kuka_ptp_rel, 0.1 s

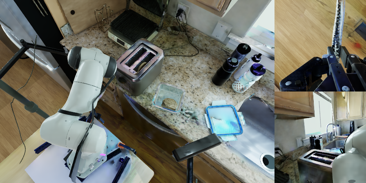R joints 26 73 25 -115 86 172 94, 160 355 -309, -39 36 -85, 44 -73 -52, 16. Camera 40 -292 984, 34 29 -90, 64 -77 -1

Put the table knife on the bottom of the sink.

PTP_REL {A1 -2.95, A2 -2.20, A3 2.04, A4 -3.09, A5 -4.89, A6 1.90, A7 -2.34}
GRIP(0.0)
